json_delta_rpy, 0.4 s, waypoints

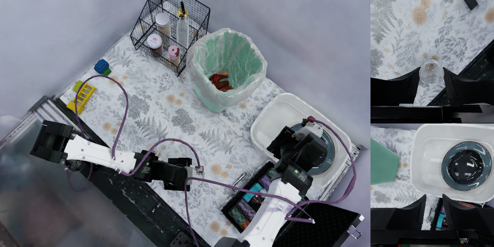R 499 -271 170, 63 15 -77, 15 -99 -6, 46. L 189 -68 71, 32 -47 -82, -80 -60 3, 59. Camera 188 -95 963, 18 16 -97, 66 -75 0

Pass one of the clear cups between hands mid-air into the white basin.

{"right": {"position": {"x": -36.8, "y": 24.4, "z": 11.7}, "rotation": {"roll": 24.7, "pitch": 2.2, "yaw": -1.7}, "grip": 0.61}, "left": {"position": {"x": 33.1, "y": -1.1, "z": 54.2}, "rotation": {"roll": -19.3, "pitch": 7.7, "yaw": 10.9}, "grip": 0.52}}
